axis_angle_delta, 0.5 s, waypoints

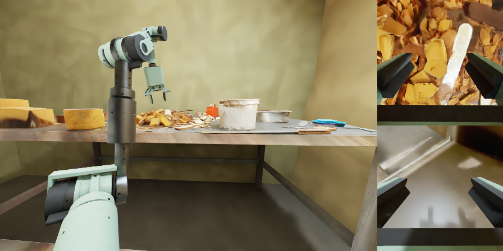R 743 -420 -652, 77 1 -64, -1 -100 -3, 75. L 497 720 121, 31 24 -92, 91 -37 21, 69. Base. Head 46 10. Camera 72 29 97, 69 70 -15, 71 -70 0

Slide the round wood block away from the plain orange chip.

right position: 0.0 0.0 0.0; rotation: -0.39 -0.73 0.56 0.1
left position: 0.0 -0.1 1.1; gripper: 7.5
base: 0.0 0.0 0.0
head: -0.1 -0.1
